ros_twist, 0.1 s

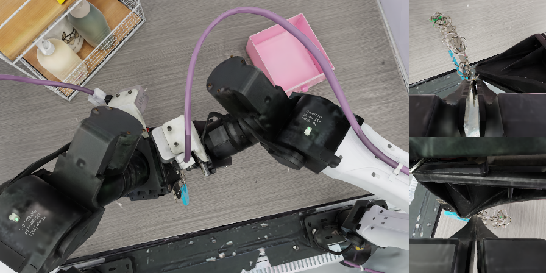R 196 38 246, -18 87 -47, 98 19 -2, 2. L 186 58 250, 25 -45 -86, -10 -89 44, 7. Camera 141 5 764, 18 -4 -98, -22 -98 0

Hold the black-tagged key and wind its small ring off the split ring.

right_twist: {linear: {x: 0.000, y: 0.000, z: 0.000}, angular: {x: 0.00, y: 0.00, z: 0.00}}
right_gripper: {position: 0.000}
left_twist: {linear: {x: 0.003, y: 0.000, z: 0.005}, angular: {x: -0.16, y: 0.31, z: 0.14}}
left_gripper: {position: 0.000}
